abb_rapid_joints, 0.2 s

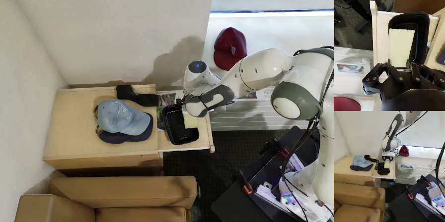R joints 7 34 1 -120 2 153 38, 573 78 56, -1 2 -100, 57 82 1, 57. Camera 189 547 1196, 35 -29 -89, -64 -77 0
MoveAbsJ [7.1,33.7,0.6,-119.5,1.7,153.2,38.1], vmax, fine, tool0;
g_MoveTo 56.9;

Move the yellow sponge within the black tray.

MoveAbsJ [9.2,36.4,0.9,-115.1,-0.2,151.6,37.3], vmax, fine, tool0;
g_MoveTo 16.9;
